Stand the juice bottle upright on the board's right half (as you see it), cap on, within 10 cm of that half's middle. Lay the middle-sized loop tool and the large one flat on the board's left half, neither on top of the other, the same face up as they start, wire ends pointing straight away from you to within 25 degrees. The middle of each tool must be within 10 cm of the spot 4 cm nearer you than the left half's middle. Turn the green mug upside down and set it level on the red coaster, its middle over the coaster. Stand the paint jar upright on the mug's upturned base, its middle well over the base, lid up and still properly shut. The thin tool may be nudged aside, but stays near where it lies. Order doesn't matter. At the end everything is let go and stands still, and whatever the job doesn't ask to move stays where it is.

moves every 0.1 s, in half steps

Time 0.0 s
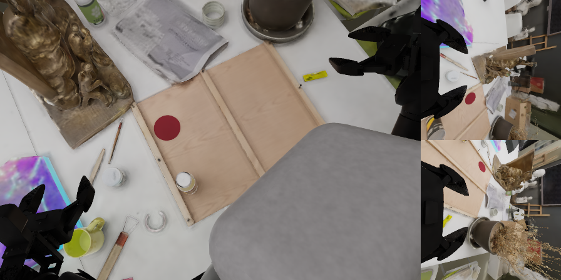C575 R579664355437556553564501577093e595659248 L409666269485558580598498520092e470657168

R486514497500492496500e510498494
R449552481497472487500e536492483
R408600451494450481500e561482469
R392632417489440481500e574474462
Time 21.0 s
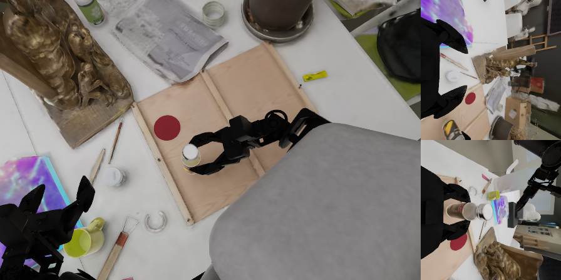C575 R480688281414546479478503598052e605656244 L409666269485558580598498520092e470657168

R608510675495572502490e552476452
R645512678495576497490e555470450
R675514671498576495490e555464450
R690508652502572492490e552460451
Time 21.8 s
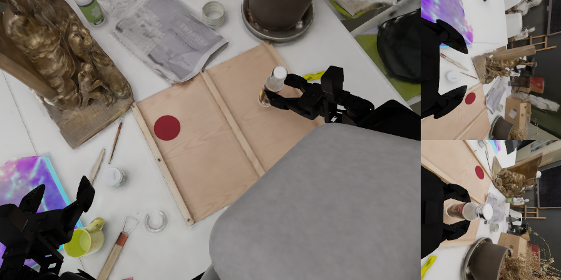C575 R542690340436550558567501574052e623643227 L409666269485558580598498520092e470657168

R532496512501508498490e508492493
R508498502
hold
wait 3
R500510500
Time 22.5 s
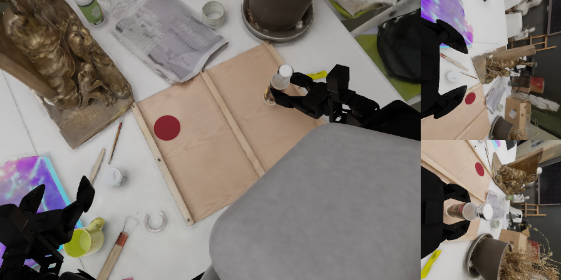C575 R545689341437549560569500572052e624642226 L409666269485558580598498520092e470657168

R500522500
R501534498
R498532499
R498532499
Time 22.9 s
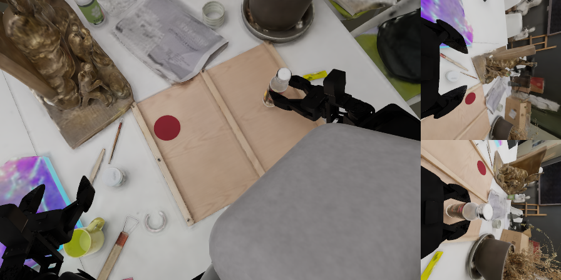C575 R545695341437550560569500572052e623643227 L409666269485558580598498520092e470657168

R498532499
R498532499
R498532499
R498520499498500499540
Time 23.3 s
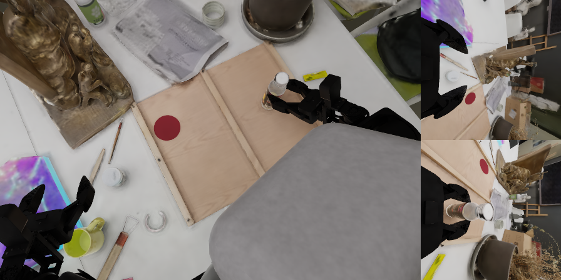C575 R545700341437550560569500572052e622644227 L409666269485558580598498520092e470657168

R496508498498500499540
R497500501500500500535
R498502499500500500518
R498502499500500500506
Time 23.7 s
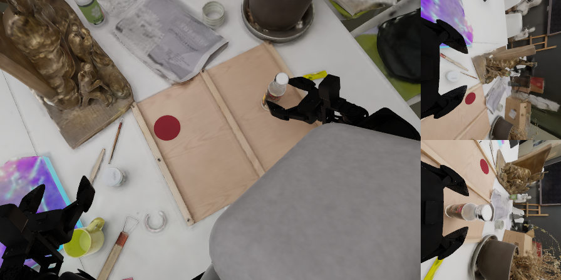C575 R545701341437550560569500572092e622644227 L409666269485558580598498520092e470657168

hold
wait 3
R503490499
R504478497
R506470496
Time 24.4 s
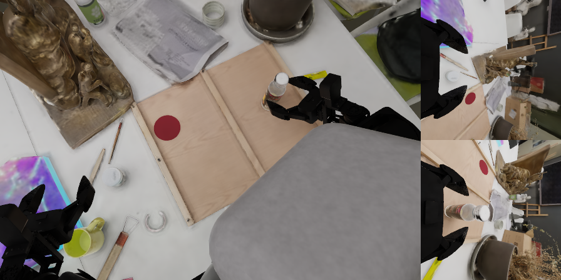C575 R545698340437550560569500572093e623643226 L409666269485558580598498520092e470657168

R509470496
R510470494
R508470493
R507472495
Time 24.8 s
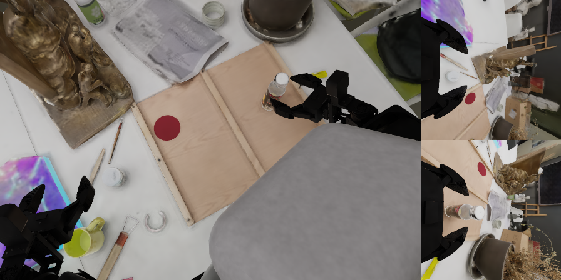C575 R546692339437550560569500572093e624641225 L409666269485558580598498520092e470657168

R507472495
R505480496
R505478496
R505474494
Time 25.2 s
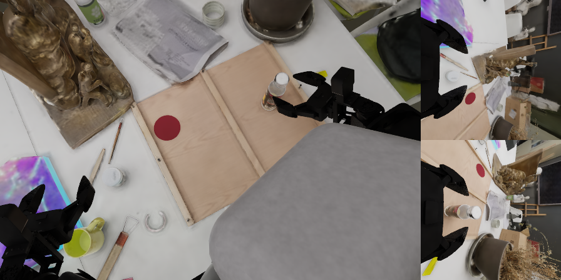C575 R547689338437550560569500572093e625640224 L409666269485558580598498520092e470657168

R507470495
R507472495
R507470495
R505470494
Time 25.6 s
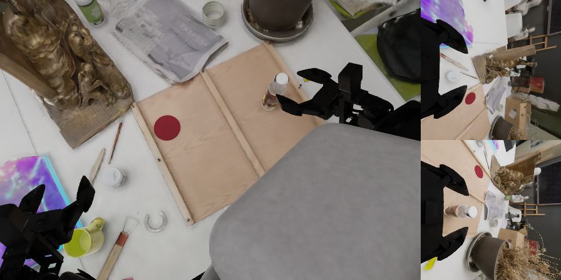C575 R548682338437550560569500572093e626639223 L409666269485558580598498520092e470657168

R505470494
R506472492
R505480496
R504492497
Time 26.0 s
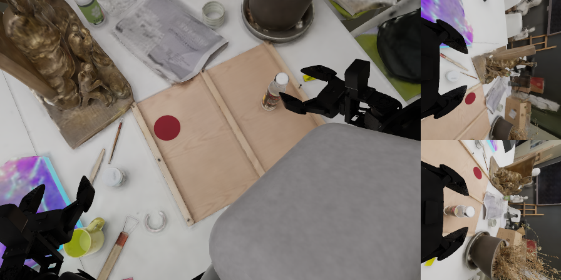C575 R549677337437550560569500572093e627638222 L409666269485558580598498520092e470657168

hold
hold
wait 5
R489496499501498503500e499502502
R461488498499496511500e496508512
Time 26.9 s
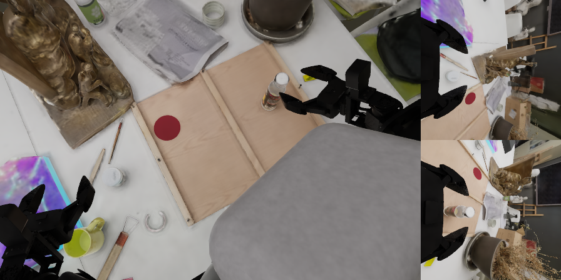C575 R549677337437549560569500573093e627637222 L409666269485558580598498520092e470657168

R420474495499494524500e491516522
R387458491498492535500e486524531
R364446484496488543500e482528543
R351432479493488548500e478532552
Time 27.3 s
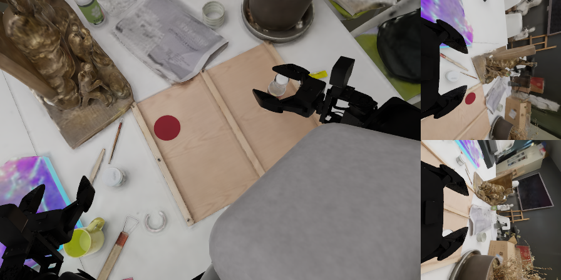C575 R523667334422531554561521576093e624642229 L409666269485558580598498520092e470657168

R348424471487488552500e474532559
R352418464481486553500e472532564
R360422462476488551500e469528569
R372434461469490547500e470524572
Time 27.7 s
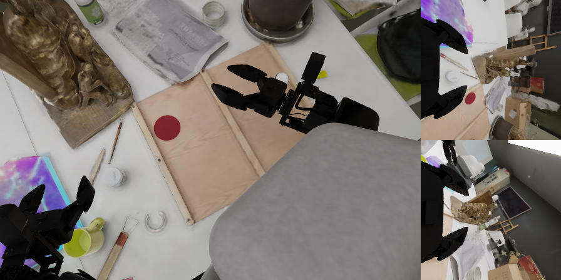C575 R495650327411505545541554574093e619648242 L409666269485558580598498520092e470657168

R382452457463490542500e469520574
R397478460459490531500e469514574
R407504461455490522500e470508572
R420528463453492512500e471504569
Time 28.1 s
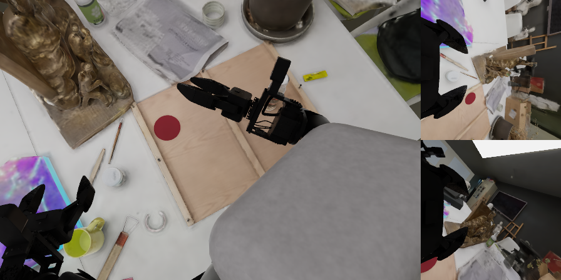C575 R475646320409499541523582553093e613651256 L409666269485558580598498520092e470657168

R432552463456492502500e476500564
R446566465460494495500e479496559
R459576470463496490500e481494553
R469578473468498488500e483492545
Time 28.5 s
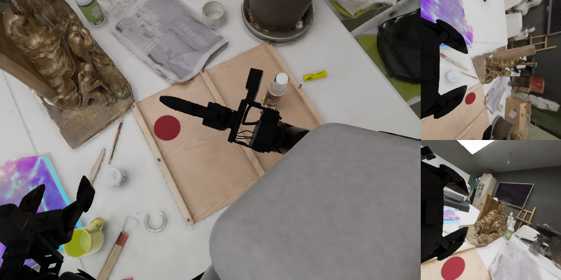C575 R465660314408514537524593526093e609650267 L409666269485558580598498520092e470657168

R481572479475498487500e488492537
R489558481481498488500e492494525
R497534492491500491500e494496515
R499514497e498498508
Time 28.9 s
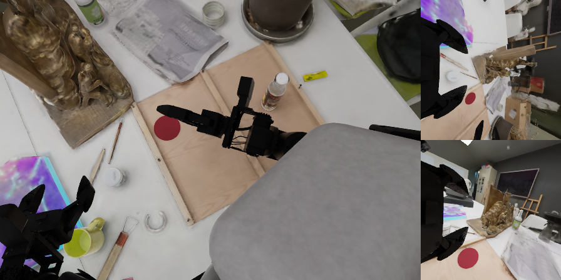C575 R463669311409524534530594515093e607649271 L409666269485558580598498520092e470657168

R501506503
R501504503
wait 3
L500508496e503498495
L498530483496504500500e507492477
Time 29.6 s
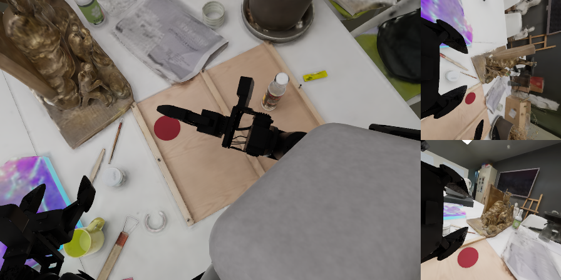C575 R463670311409524534531594516093e607649272 L409667268486558580598498519092e471656166

L494560459489506499500e513482457
L494582438486508497500e519472438
L494598416483508498500e526460423
L491602394483506498500e528448415
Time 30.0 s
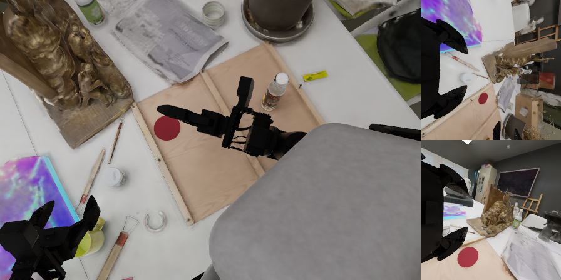C575 R463670311409524534531594516093e607649272 L409683256492564576599499512092e475650154

L492596376486504497500e530438412
L487582363488502498500e528432415
L487566359489500499500e523428424
L484546366491498500500e520430436
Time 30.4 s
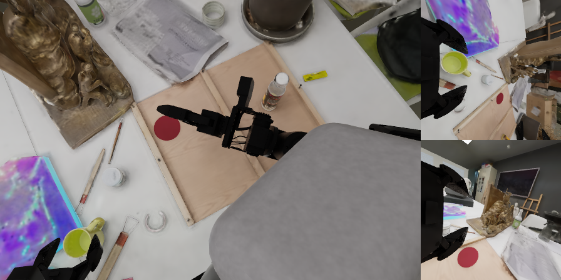C575 R463670311409524534531594516093e607649272 L407696234494568573600498509092e480638139

L483530381493496501500e513436448
L485516407494496504500e509450462
L491508439e505468478
L495502475e500488491
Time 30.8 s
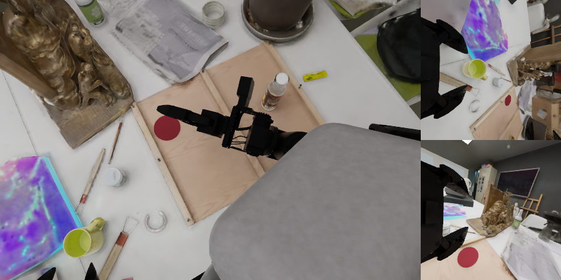C575 R463670311409524534531594516093e607649272 L405700216492570570599500511092e482628131

L496500494
hold
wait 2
L494516517
L491532536
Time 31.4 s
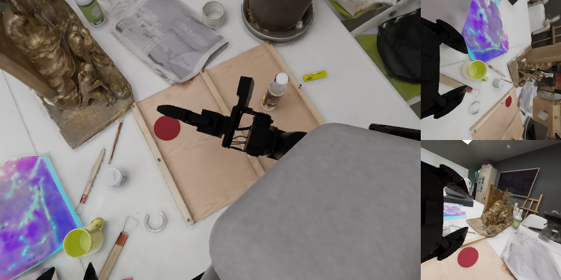C575 R463670311409524534531594516093e607649272 L404701216491571570599500512092e481628131

L496542547e456514507
L498544548e453510507
L501548546
L500548547
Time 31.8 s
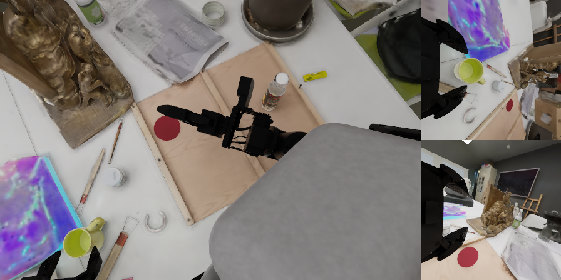C575 R463670311409524534531594516093e607649272 L402710225491571570599501512092e474632134

L501528530501502498460
L503510511501502498460
L502502501500500500464
L502502501500500500473
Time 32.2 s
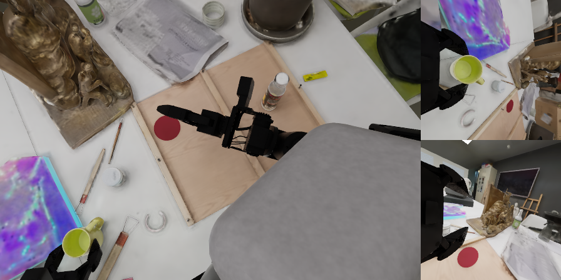C575 R463670311409524534531594516093e607649272 L402713229492570571599500511078e471634136

L502502501500500500473
L502502501500500500473
L502454501
L502406501
L495374506e492456467
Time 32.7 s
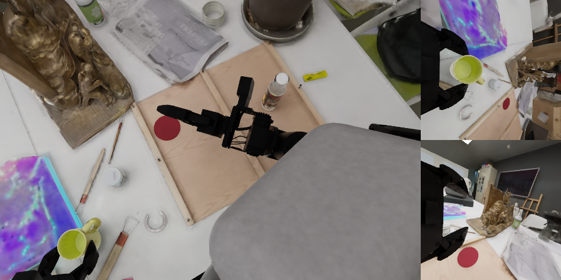C575 R463670311409524534531594516093e607649272 L403702229493571570599498512078e472631133

L494374504e489456469
L494426499
L495472502
L500496500
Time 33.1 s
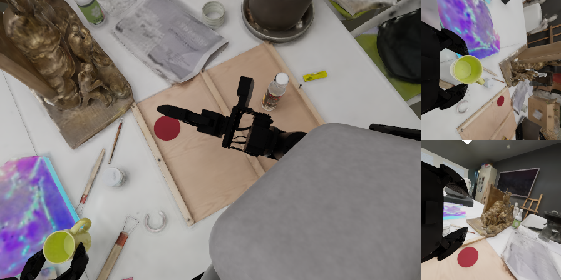C575 R463670311409524534531594516093e607649272 L402690228492571570599500511078e471626130

L499494502
L499494502
L501494503
L501496503
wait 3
L503502504501500498490e497502501
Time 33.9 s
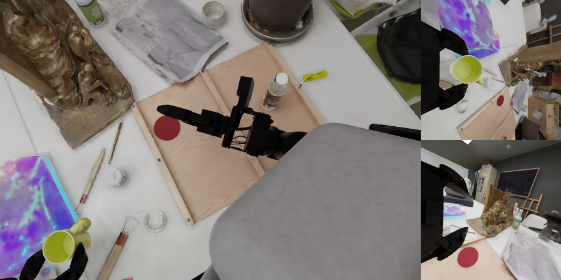C575 R463670311409524534531594516093e607649272 L402690229492570571599500511078e471627130

L511506514504500493490e495506504
L523512530510498485490e493514510
L537518546515498476490e490522515
L547522558517498471490e487528520
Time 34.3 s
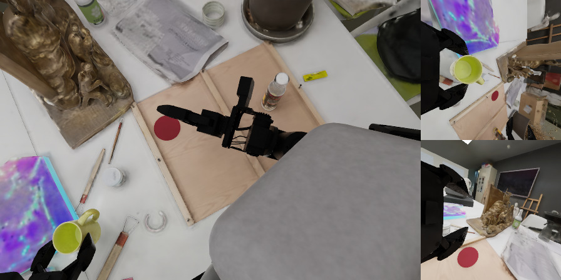C575 R463670311409524534531594516093e607649272 L408692236501565576598486511078e469629132

L555520569521498464490e484532526
L563516578524498458490e483534529
L570510588526498455490e481536533
L576504593526498450490e478538538
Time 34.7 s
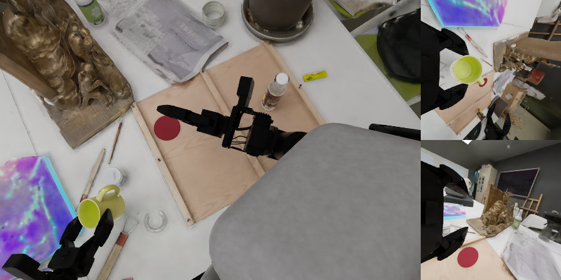C575 R463670311409524534531594516093e607649272 L422693253517547587588454508078e465636138

L578496594525498448490e475538544
L578490594524500445490e473538547
L574482592523502442490e470538550
L569476589519502442490e468536553
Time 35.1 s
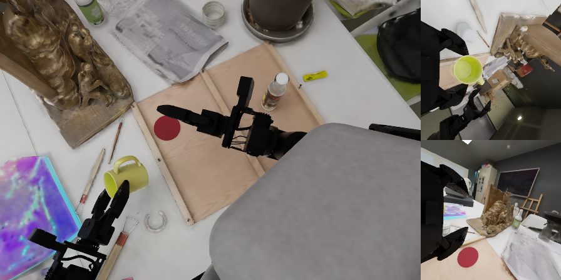C575 R463670311409524534531594516093e607649272 L437689272530520593562422497078e460644147

L564474585516504443490e470532554
L558470579516504443490e469530556
L549472575512504446490e469526556
L541474568509504448490e470522554
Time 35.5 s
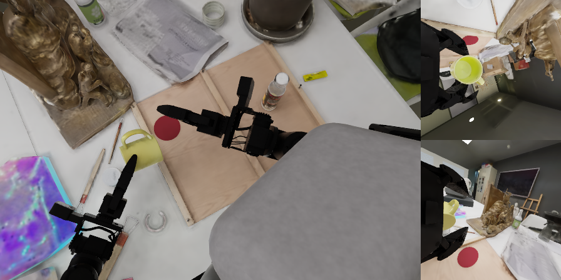C575 R463670311409524534531594516093e607649272 L446681288535496594525404487078e454649158

L531476561507504452490e473518553
L525480556505504455490e473514552
L519484550501504458490e473512549
L513488545500504462490e474508545
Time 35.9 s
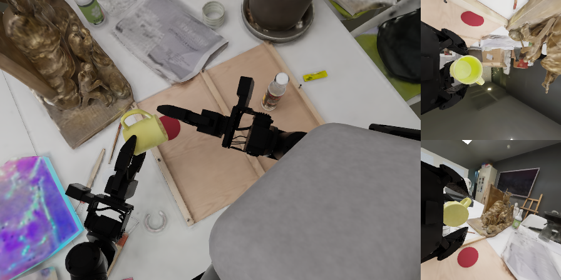C575 R463670311409524534531594516093e607649272 L449676299532482593493402483078e449652168

L507494539499504468490e478506543
L505496534499504472490e481504537
L501498528498502477490e484502532
L502500523498502483490e487502525
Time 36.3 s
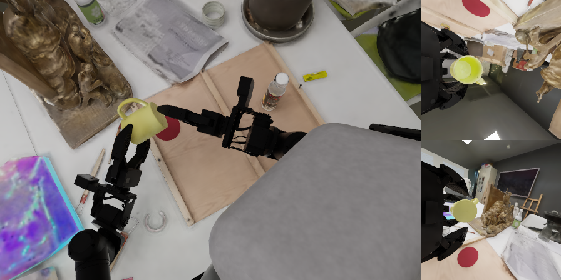C575 R463670311409524534531594516093e607649272 L449675305528476593474405484078e445652174

L501502516497502487490e491500518
L502500510499502493490e494500512
L505502503e497500505
L506500501
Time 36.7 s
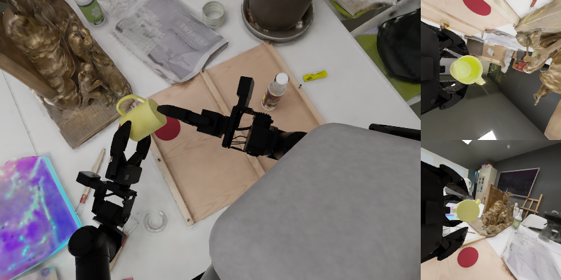C575 R463670311409524534531594516093e607649272 L448675307528476593470406485078e444652176

L504500500
L504500500
L504500500
L504498500
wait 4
L520494501
L534490504
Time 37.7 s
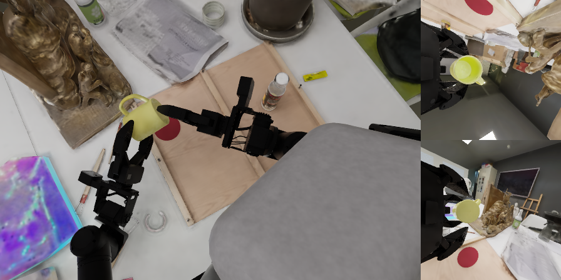C575 R463670311409524534531594516093e607649272 L451674307528476593470406485078e445653176

L528492503
L521494502
L521494504
L522492505
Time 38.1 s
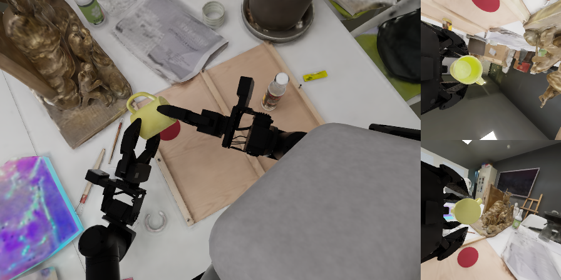C575 R463670311409524534531594516093e607649272 L456673308528476593469406485078e447654174

L519494503
L514496503
L512496502
L512496502
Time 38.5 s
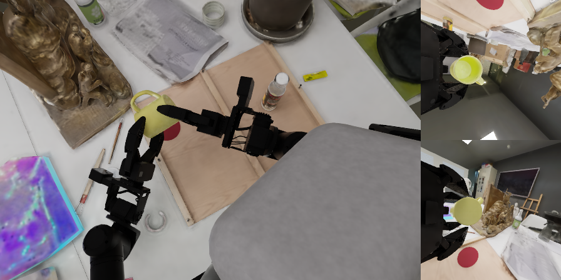C575 R463670311409524534531594516093e607649272 L458672309528476593469406485078e449654174

L512496502
L512498502
L508498502
hold
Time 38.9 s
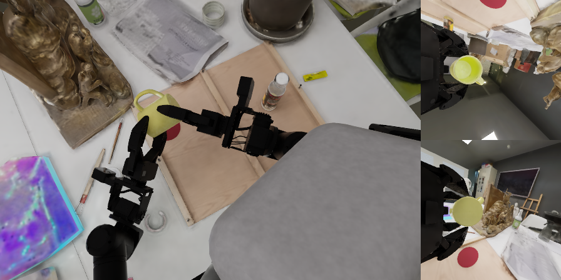C575 R463670311409524534531594516093e607649272 L460671309528476593469406485078e450654173

hold
hold
hold
R500500500500500500460
R500500500500500500460
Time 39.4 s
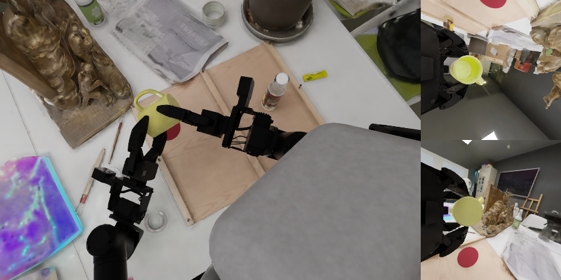C575 R463670311409524534531594516088e607649272 L460671309528476593469406485078e450654173

R500500500500500500463
R500500500500500500472
R500500500500500500472
R500500500500500500472
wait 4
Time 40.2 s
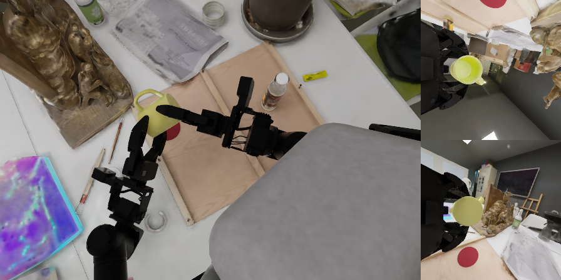C575 R463670311409524534531594515079e607649272 L460671309528476593469406485078e450654173

L500502500500500500515
L500502500500500500515
L500502500500500500513
L498502499500500500506
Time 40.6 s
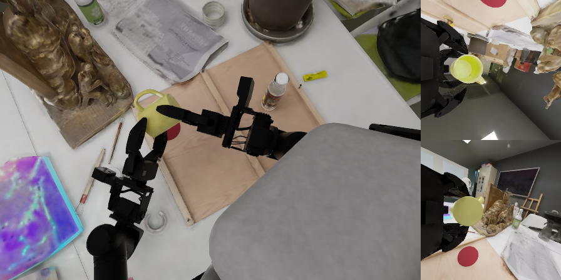C575 R463671311409525534531594515079e607649272 L460671309528475593469406484092e450654173

hold
hold
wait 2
L489506487
L479512476
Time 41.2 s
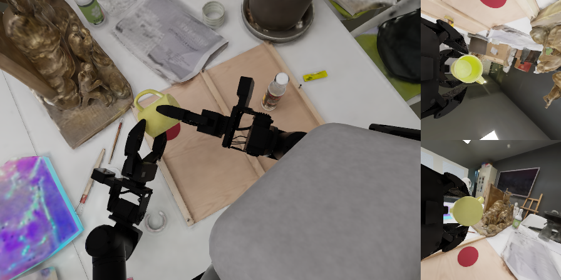C575 R463670311409525534531594515079e607649272 L459671307528475593469406484092e449654173

L466520462
L459524454
L457526453495498504492
L460528455491498509492
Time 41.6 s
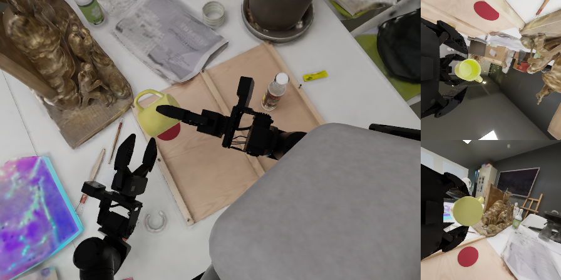C575 R463670311409525534531594515079e607649272 L453675300528476593470406485091e446651169

L469524464486496515493
L476522472482494522500
L482518475477494527500
L482520477476492528500
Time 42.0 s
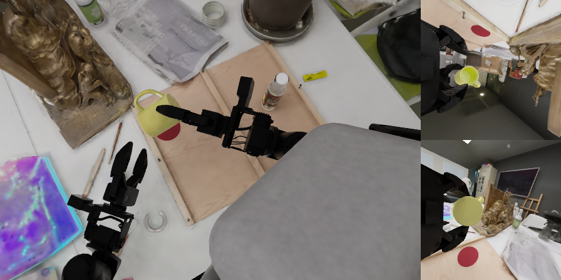C575 R463670311409525534531594515079e607649272 L447682293527497596487401500084e444645159

L484516478476492528500
L487518477475494527500
L484516478476494528500
L484516478476494528500
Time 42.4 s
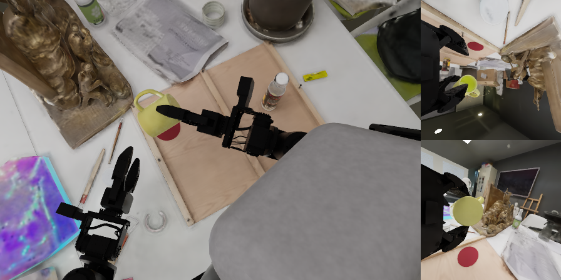C575 R463670311409525534531594515079e607649272 L444687289520520596508402519084e445640151

L486516479476494528500
L486516479476494528500
L486516479477492527500
L486516479476492528500
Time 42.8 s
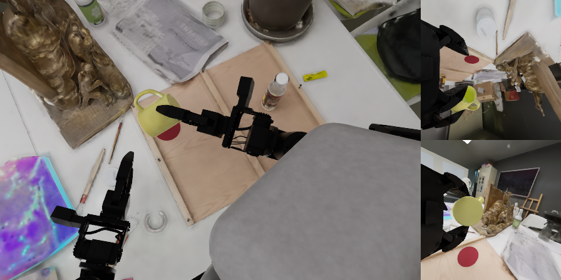C575 R463670311409525534531594515079e607649272 L440692285508541591527411537084e447637146

L488516480476494528500
L487514482477494527500
L489516481477494527500
L491518482477494527500
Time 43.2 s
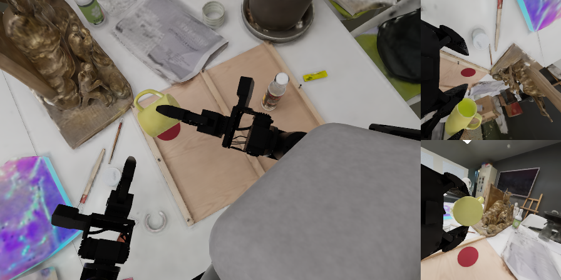C575 R463670311409525534531594515079e607649272 L436697280493557582542427554084e448637145

L491518482477494527500
L490516484477494527500
L492516485477492527500
L492516485477492527500
